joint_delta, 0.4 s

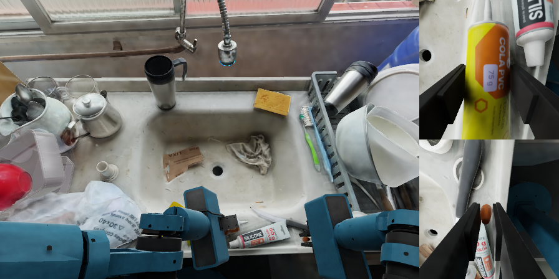R joints 129 -81 43 109 42 -124 -27, 357 -292 51, 0 0 -100, -100 0 0, 12. L joints -10 112 47 -83 -105 22 -15, 393 -95 25, 5 -35 -94, -99 -15 0, 41. Camera 342 -40 615, 44 -5 -89, -4 -100 4

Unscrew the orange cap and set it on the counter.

R496502498497495509495497 L520489483503539520484497
